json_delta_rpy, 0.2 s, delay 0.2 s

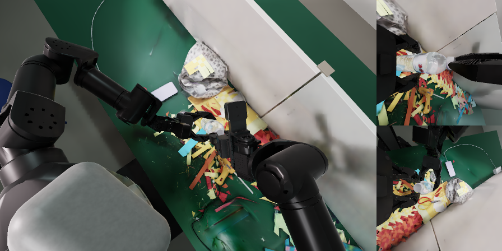R 403 33 269, 17 39 -90, 90 -44 -2, 34. L 425 76 153, 74 -50 -46, -67 -63 -39, 64. Camera 233 -11 940, 14 19 -97, 81 -58 0

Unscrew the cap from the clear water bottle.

{"right": {"position": {"x": 0.0, "y": 0.1, "z": 0.2}, "rotation": {"roll": -3.2, "pitch": -5.5, "yaw": 13.1}, "grip": 0.00}, "left": {"position": {"x": 0.1, "y": 0.6, "z": -0.6}, "grip": 0.25}}
